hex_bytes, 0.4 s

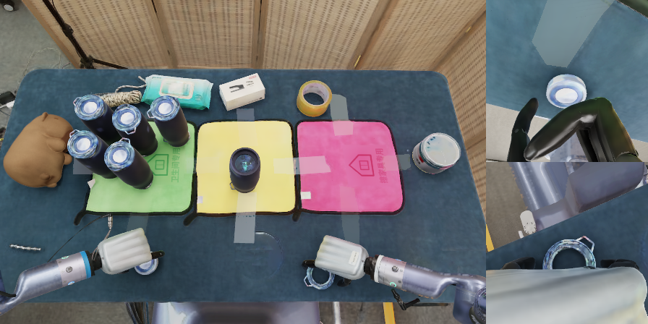R 204 838 13, -17 88 -43, -91 2 41, 79, tips -11 84 132, -20 148 143, -27 81 91, -40 84 74, -56 80 64. L -254 831 45, 15 93 -34, 91 0 42, 79, tips 21 79 134, 33 144 144, 34 79 85, 49 83 74, 61 81 59. Camera 865, 0 94 35, 100 0 0

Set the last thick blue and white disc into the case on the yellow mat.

7C580187E8048057FA2B280080080080080080080080080080080080080080080083980288580680A80D6227F58397D380E7B7800800800800800800800800800800
